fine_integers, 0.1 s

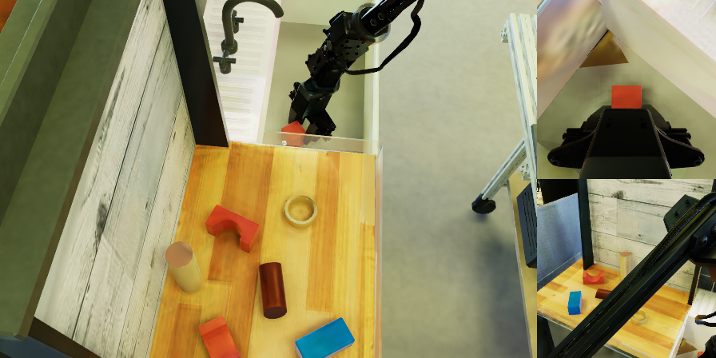R 340 -152 24, 24 18 -95, 64 -77 2, 29. Camera 332 314 683, 7 -49 -87, -99 -13 0
34001,-15239,2420,-28407,-10283,-4448,2868

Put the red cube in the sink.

34170,-14829,2248,-28239,-10355,-4510,1834
